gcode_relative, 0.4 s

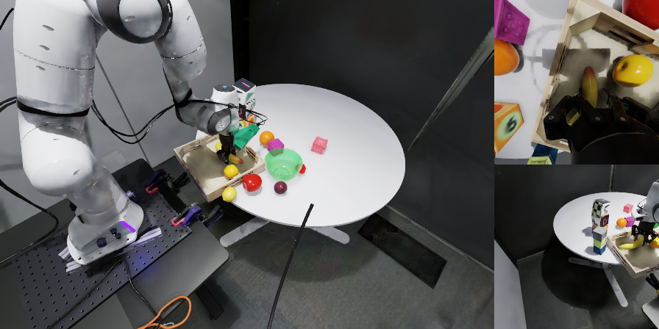R 474 11 24, 0 0 -100, -97 -24 0, 50. Camera 55 -542 758, 46 48 -75, 73 -69 0

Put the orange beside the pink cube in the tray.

G91 G1 X0.1 Y0.0 Z0.0 A0.0 B0.0 C0.0 S49.9
